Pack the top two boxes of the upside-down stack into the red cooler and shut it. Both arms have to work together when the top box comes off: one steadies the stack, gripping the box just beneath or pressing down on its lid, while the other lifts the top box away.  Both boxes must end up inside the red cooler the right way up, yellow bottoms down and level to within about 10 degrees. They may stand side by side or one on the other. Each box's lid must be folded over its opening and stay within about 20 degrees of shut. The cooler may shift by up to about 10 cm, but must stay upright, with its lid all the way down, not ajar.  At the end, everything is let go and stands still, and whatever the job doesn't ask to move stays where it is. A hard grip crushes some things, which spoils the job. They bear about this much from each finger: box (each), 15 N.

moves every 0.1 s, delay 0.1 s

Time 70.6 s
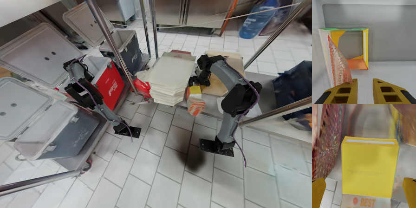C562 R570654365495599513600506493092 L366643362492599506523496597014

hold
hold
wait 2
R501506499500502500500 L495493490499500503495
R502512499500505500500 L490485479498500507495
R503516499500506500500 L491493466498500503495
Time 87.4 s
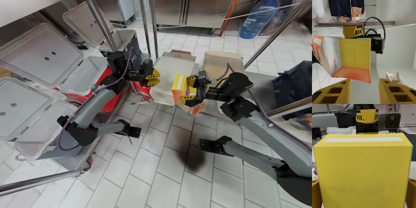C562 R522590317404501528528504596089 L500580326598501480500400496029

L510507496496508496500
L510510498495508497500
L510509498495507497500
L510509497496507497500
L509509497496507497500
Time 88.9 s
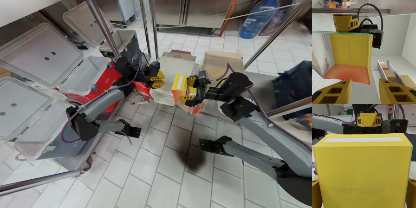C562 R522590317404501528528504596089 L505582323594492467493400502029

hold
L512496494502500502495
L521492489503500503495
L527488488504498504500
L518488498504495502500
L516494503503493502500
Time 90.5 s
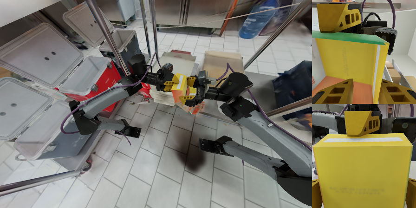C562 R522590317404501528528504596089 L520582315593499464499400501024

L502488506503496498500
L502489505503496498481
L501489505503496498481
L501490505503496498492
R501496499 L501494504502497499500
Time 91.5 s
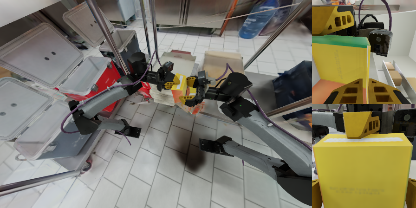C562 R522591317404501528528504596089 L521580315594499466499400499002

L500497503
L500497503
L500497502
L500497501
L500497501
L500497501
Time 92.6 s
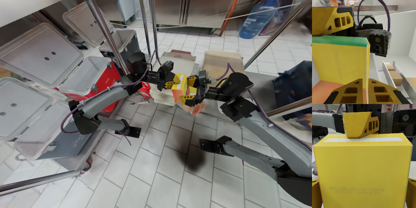C562 R522590317404500529529503596089 L521579315594498467497400498002

R499501499499500500514
R499502499499499500505
R499502499
R499502500
R499503500
R499502499
R506502498
R513502496
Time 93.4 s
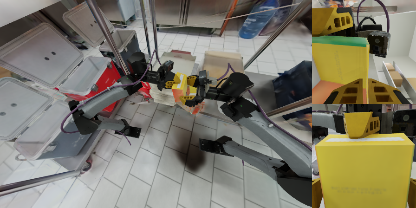C562 R522590317404500529529503596092 L521579316595498468497400497002

R519506493
R523510491
R521504487498500499495 L499503499498501502500
R519496485498500499495 L499503499498501502500
R517508486499500499495 L499503499498501502500
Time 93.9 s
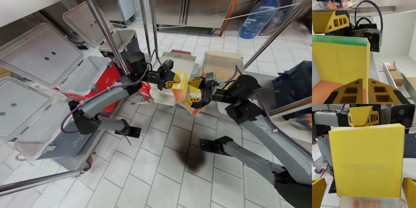C562 R529591314404500527527504596088 L521578316595497468496400496002

R517523489499501499495 L499503499498501502500
R516536494498501499495 L499503499498501502500
R507541501500505500495 L499503500498499502500
R500537506504509501495 L498502500498498503500
R497530508506512501495 L498501500498496503500
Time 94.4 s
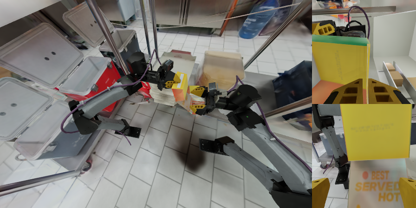C562 R534606309404503526527509596080 L521579316595498468497400497002

R490524514508516502495 L497499501499494502500
R486521520509520502495 L495495501500493501500
R490513521508519502495 L494492499501494500500
R487510526507522503495 L493491498501494499500
R482508529508524503495 L494490498502493499500
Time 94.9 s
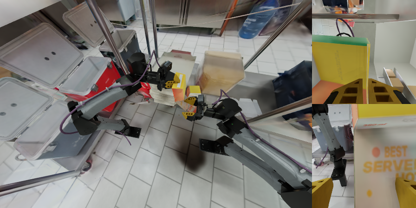C562 R527618308406502535535506593072 L521580318597501475501400500002

R484507525506521503495 L494491497502495499500
R482504527506523503495 L494492498502494499500
R479496528507526504495 L494492498502493499500
R483489523508522505495 L495492497502495499500
R482484523508524506495 L495492496502494499500
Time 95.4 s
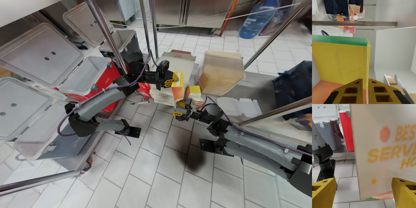C562 R513628309411507545545505589063 L519579320599502483502400499002

R481474526510526507495 L495493497501494500500
R471468522509526507495 L495492497501493500500
R471459522509527508495 L494491498501492500500
R476451521510529509495 L493490498502492500500
R481450519509530509495 L493489498502492499500
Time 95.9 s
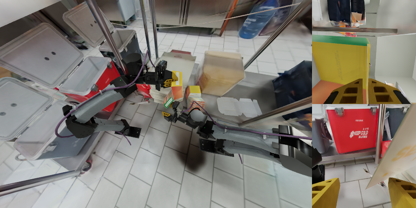C562 R500625311421504561561502579055 L518579321600504492504400501002

R486452516508530507495 L493490498502491499500
R490454514507529506495 L494490498502491500500
R495457514506529505495 L494491499502491500500
R499462513505528503495 L493491500501491500500
R504475513503523501495 L494492499502494500500
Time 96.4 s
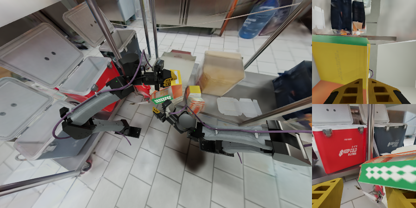C562 R491610311437493577577502563046 L517578322600506502506400501002

R506479512502522499495 L494492498502494499500
R507482510501521499495 L494491498502494499500
R504482508502519499495 L494492497501495499500
R505482506502518499495 L494493497501495500500
R506485507502518498495 L495493497501495500500
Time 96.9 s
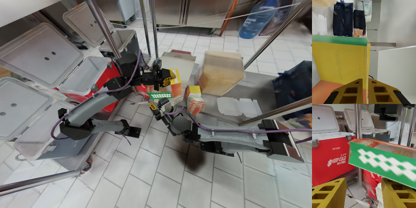C562 R491603312450491586586502550037 L516577323599507510507400501002

R506485506501517499495 L495492496501496499500
R506486506501516499495 L494492496501496499500
R506487505501516499495 L494491497501496499500
R506488504501518499495 L494490497501495499500
R506489504501517499495 L494490496501495499500
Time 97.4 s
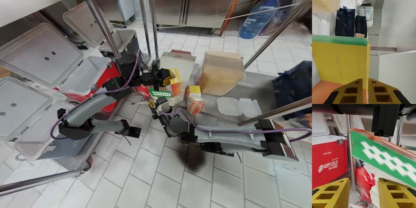C562 R491599312461490592592501539029 L515578324598509515509400502002

R506491504501514500495 L494490496502496498500
R508493504501511501495 L494490495502498498500
R507494504500509501495 L495489495502499497500
R505495503500507501495 L496490494502500497500
R504496503500507501495 L496490494502500497500
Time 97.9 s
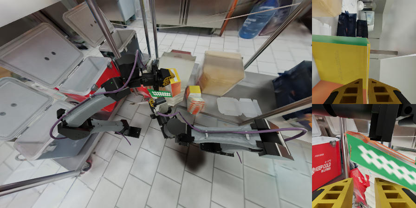C562 R492598312468489594595500532020 L514577324598510519510400502002

R503496502500505501495 L496491494501501497500
R503497502500504501495 L498493496
R502498501500502500495 L500496498
R501499500500501500495 L501498499
R499501500500500500495
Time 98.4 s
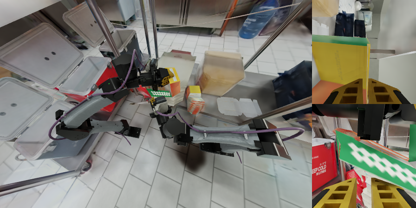C562 R493597312473489596596501527011 L513575323598508519508400501002

R498501500500499500495
R498501499
hold
hold
hold
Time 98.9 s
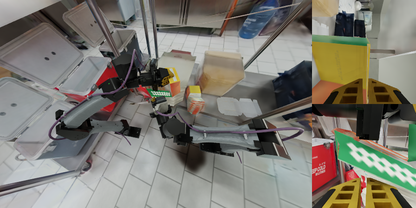C562 R493597312473489596596501527003 L513575323598508519508400501002

R505509489499500499505
R511518478499500499505
R518526470498500499500
R520521479
R534506492496502501518 L491501507503496503500
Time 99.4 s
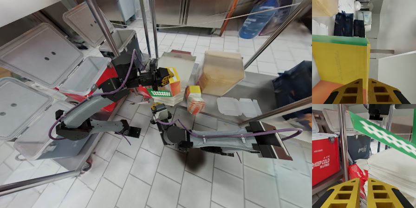C562 R493605304469491595595497530005 L513575323598507519507400501002

R546495501494503502518 L481501514505492506500
R556497503491502500510 L473501520507488508500
R543504504492502498500 L475502517506489508500
R540516505491501493519 L472505517506488509500
R540525508489501489519 L470509520506487511500
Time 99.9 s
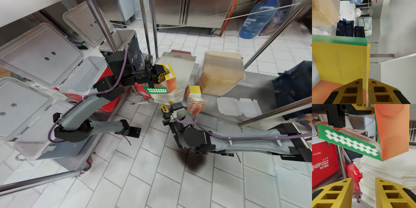C562 R508597303470495595595507530032 L508572326596508526509401496002

R548525509488501488510 L466511526506484513500
R540519507490500491500 L472510520505487512500
R538520506490499491520 L471510518505487512500
R538522506489498490520 L468512518505486513500
R545519506487498490510 L463512522505484515500
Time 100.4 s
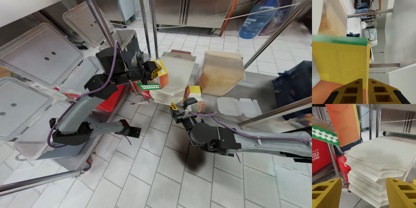C562 R522600306472508596596503528060 L498572334591514540519402491002

R538514504489498493500 L470510517504487513500
R538511503489498494517 L469511515504487513500
R540512504488499494517 L466514514503487515500
R547511505487499494509 L460514517503485516500
R538508502489499496500 L467511512503488514500
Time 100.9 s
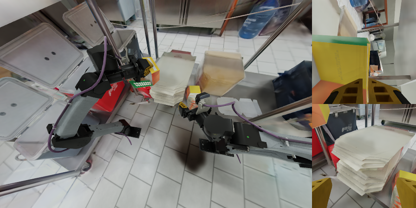C562 R538601309473521594596501528077 L487572340582521554531405490002

R537509500488500496511 L467513510502488515500
R538512501487501496511 L465515510501488516500
R546512503486503496506 L459515513501486517500
R537511500488502497500 L467515509500488515500
R535509498488501498505 L467516507499489516500
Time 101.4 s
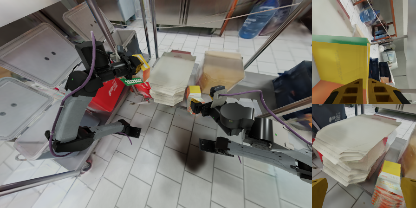C562 R554602313480532592598502521087 L475571344571527565543410491002

R536510499486502497505 L465516507499488517500
R544511502485505497500 L458516510500486518500
R531510497488502497500 L468517508499489516500
R528511496488501498500 L466519508498489517500
R529511496486502498500 L463517508497488518500
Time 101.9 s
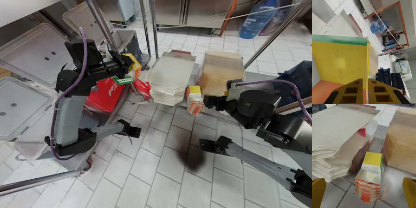C562 R569603315488545589599503512092 L465572346559533573554416494002

R538508500486506498500 L458516511498486519500
R536509501485505498500 L458518511497485519500
R534512501484504498500 L457521511496485520500
R532513500484503499500 L458520510495485519500
R516510497489499500500 L454518511494483521500
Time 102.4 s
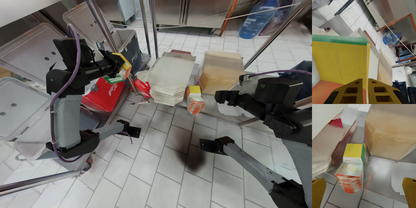C562 R589605318506559580600500492092 L450571350540538584567425502002

R502507494494496501500 L452519513493482522500
R493504492497494501500 L461520510493485518500
R495502493499496501500 L459521510491484518500
R497501494499497501500 L456520511489481519500
R498500495 L450518513488478520500
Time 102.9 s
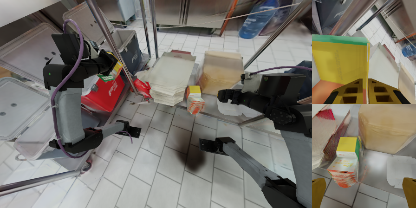C562 R590607318505564577600500494092 L437573356516546587576438518002

R499501496 L448517512488476521500
R499499497 L448519510486475520500
R501499498 L448519509484474520500
R501498498 L449519508483473519500
R501498499 L450519507482472518500
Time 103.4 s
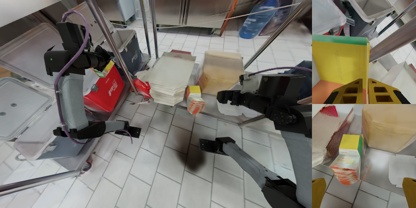C562 R589608317502565576600501497092 L422574364485554583578455544002

L451520504482472517500
L451519503482471516500
L451518501483470516500
L452516500485470516500
L462515494487477513500
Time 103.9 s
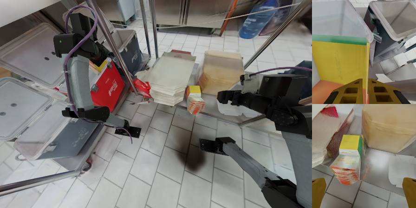C562 R589607317502565576600501497092 L409576371455559567566472569002

L464513492490478513500
L466510491492479512500
L467509494493479513500
L473510494492483511500
L476510494492484510500
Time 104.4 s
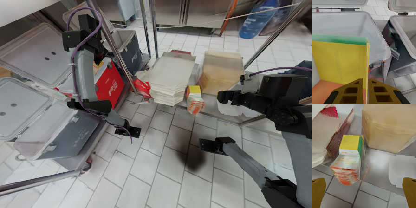C562 R589607317502564576600501497092 L401578373438556556554478581002

L477508492493485509500
L477507492493485509500
L477509492492486509500
L478509492492487509500
L479509492492487509500
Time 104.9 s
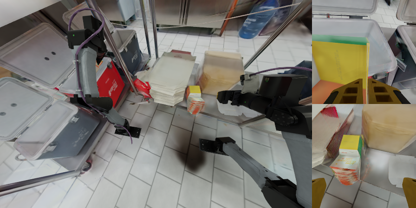C562 R589607317502564576600501497092 L397578374431552550546479586002

L480508492492488509500
L483508492491490508500
L486508491491491507500
L488507490492493506500
L489507489491494506500
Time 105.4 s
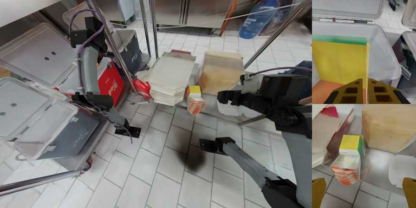C562 R589607317502564576600501497092 L395578375427550546541479589002

L489509489490494506500
L489508489490494506500
L490509491491495505500
L493509493492496504500
L496508497493498502500
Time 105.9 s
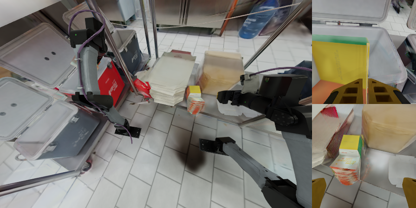C562 R589607317502564576600501496092 L393578373423548541538484591002

L498508499494499501500
L499508502496500500500
L500507504
L501506505
L501506505
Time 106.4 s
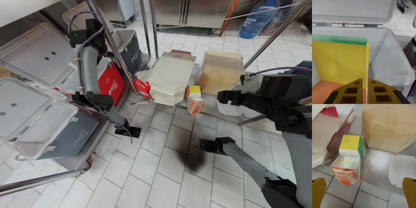C562 R589607317502564576600501496092 L392578371422549538537487592002

L490513512498500496500
L479520518497499492500
L474524524497499489500
L500500500500500500500
L500500500500500500500
L504497502
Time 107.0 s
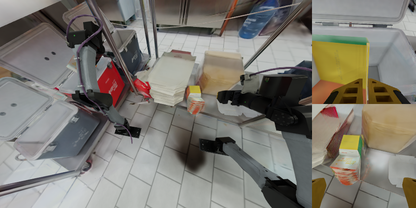C562 R589607317502564576600501496092 L386582369420551531531492595002

L504496504502502499500
L505496504502502499500
L492501500501503495500
L479507497499503490500
L471515504498504485500
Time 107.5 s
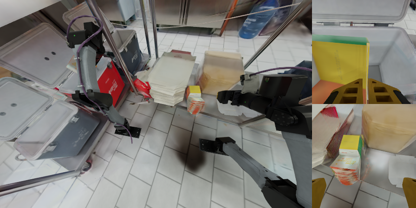C562 R589607317502564576600501496092 L383584369420554527529495595002

L472513511501506482500
L487505515505508484500
L494503522508510485500
L498504524509509486500
L497505525510508487500
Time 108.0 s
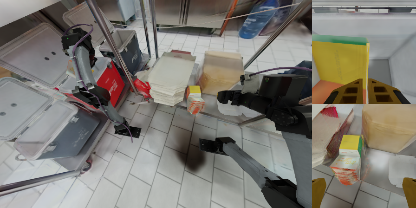C562 R589607317502564576600501496092 L371597373432570521527498596002

L498509528509507488500
L501511531508507489500
L504508532509507490500
L504509532509506491500
L504509531508506491500
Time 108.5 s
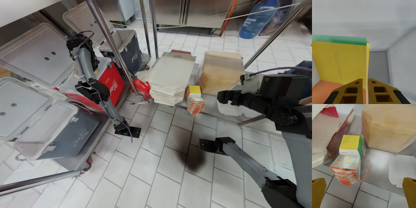C562 R589607317502564576600501496092 L367612382443581517528499596002

L504506531509505491500
L506509530509505489500
L509511525509504488500
L511510520509504488500
L511502517510504490500
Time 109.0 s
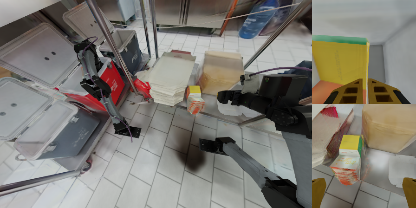C562 R589607317502564576600501496092 L366625391453587516530498595002

L511500516510503490500
L510500516509502490500
L510500516509502490500
L511496515509502491500
L511489511510502493500
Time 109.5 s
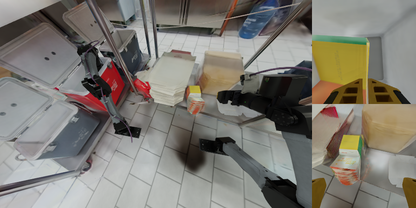C562 R589607317502564576600501496092 L367634394462591515530497595002

L511485510511502494500
L510485510510502494500
L510487510510502493500
L509486511510501494500
L509485510510501495500
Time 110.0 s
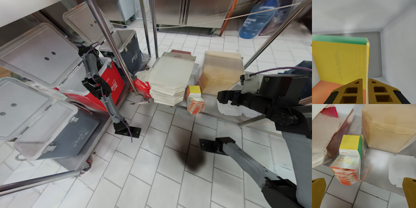C562 R589607317502564576600501496092 L368636394467593515530495595002

L508483510510501496500
L508480509510502497500
L507480509510502497500
L507480509510502497500
L507479509510501498500
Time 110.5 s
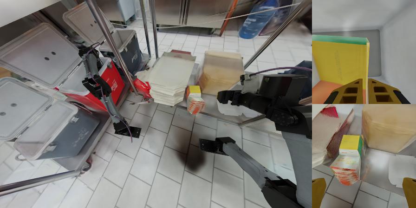C562 R589607317502564576600501496092 L368637395469594516530494595002

L506479508509501499500
L504481507508501500500
L503484504506501500500
L502488502504501501500
L501489500503500501500
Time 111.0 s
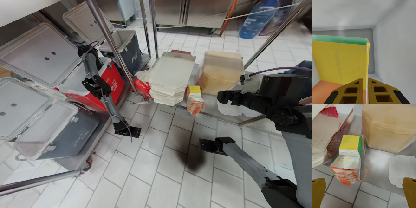C562 R589607317502564576600501496092 L370635397472594521530488595002

L501489499
L501491499
L501494499
L500497499
hold
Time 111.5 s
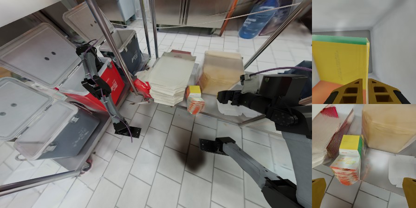C562 R589607317502564576600501496092 L370632397471593524530485594002

L499502499
L500505498
L500505498
L500505498
L500505498
L500505498
L500505498
L500505498
L500505498
L504518494496500493500
L507530491495500487500
L510538490495500481500
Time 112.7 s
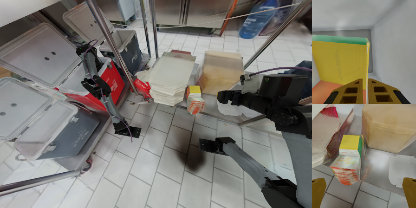C562 R589607317502564576600501496092 L371637395475595519530489595002

L510535492498499480500
L508530497502499482500
L507529501503499486500
L506517506505500490500
L503510509507500494500
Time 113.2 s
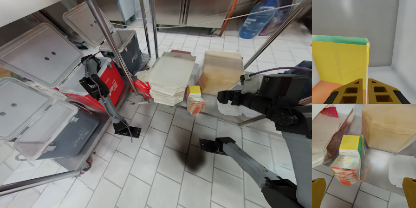C562 R589607317502564576600501496092 L374655390496600509525492597002

L501507510507500496500
L500510507506500496500
L499508506506500497500
L499504506506500498500
L499500506506501499500
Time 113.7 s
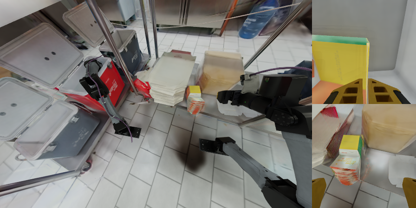C562 R589607317502564576600501496092 L374662390499600510524491597002

L499498507506501499500
L499496506506501499500
L499498505505500499500
L500501504504501499500
L500502504503501499500
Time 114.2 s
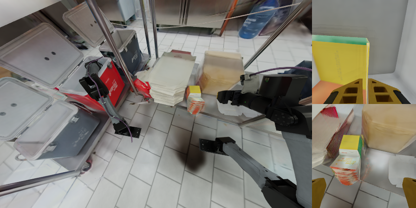C562 R589607317502564576600501496092 L373663391498599513524488596002

L501502503503501499500
L501503503
L502503502
L502503502
L502503502
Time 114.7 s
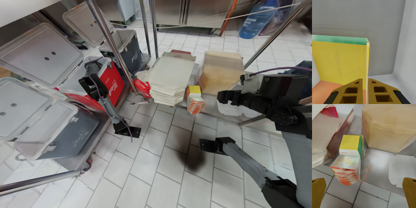C562 R589607317502564576600501496092 L373662391498599514524487596002

L502503502
L502503502
L502503501
L501503500
L501503499
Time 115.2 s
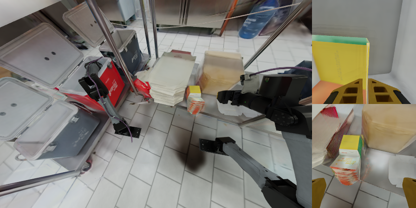C562 R589607317502564576600501496092 L374662392499599516524485596002

L500503499
L500503499
L500503499
L500503499499500499512
L500503499499500499512
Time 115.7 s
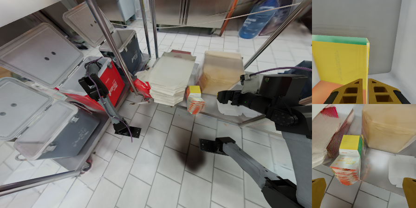C562 R589607317502564576600501496092 L374662392499599516525485596006

L500503499499500499508
L500503499
L500503499
L500503499
L499492500
L499481501
L495470503499499505500
